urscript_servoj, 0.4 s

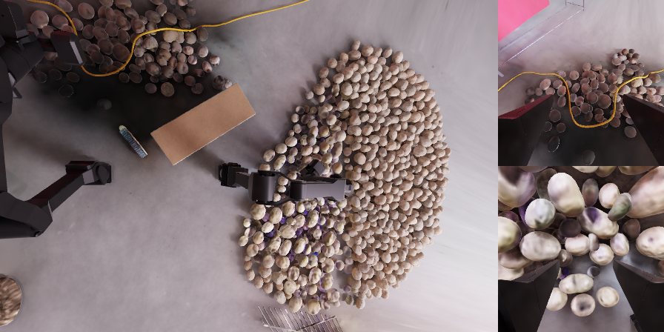R joints -94 96 69 -66 0 40, -19 -510 79, 1 4 -100, -72 69 2, 67. L joints -1 71 74 -45 0 0, 353 225 279, 75 -1 -66, -1 -100 0, 86. Camera 70 -123 861, -4 -23 -97, 1 -97 23
servoj([-1.6461, 1.6673, 1.2067, -1.1495, -0.0039, 0.6938]) # right
rq_move(57) # right
servoj([-0.0149, 1.2360, 1.3003, -0.7863, -0.0005, -0.0031]) # left
rq_move(0) # left

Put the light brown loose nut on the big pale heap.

servoj([-1.3705, 1.5962, 1.4052, -1.3585, -0.0057, 0.6955]) # right
rq_move(58) # right
